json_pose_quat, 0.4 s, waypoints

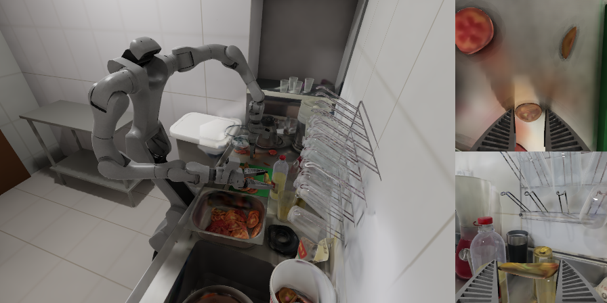R 564 -31 208, 89 42 -19, 42 -91 0, 89. L 394 402 20, -1 -1 -100, 3 -100 1, 45. Camera 656 -802 878, -28 77 -56, 94 34 0
{"right": {"position": [0.564, -0.031, 0.208], "rotation": [0.138, -0.751, -0.168, -0.623], "gripper": 0.089}, "left": {"position": [0.394, 0.402, 0.020], "rotation": [0.004, 1.000, 0.014, -0.006], "gripper": 0.045}}

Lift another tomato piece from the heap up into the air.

{"right": {"position": [0.571, -0.046, 0.210], "gripper": 0.084}, "left": {"position": [0.398, 0.403, 0.018], "rotation": [0.002, 1.000, 0.010, -0.004], "gripper": 0.046}}
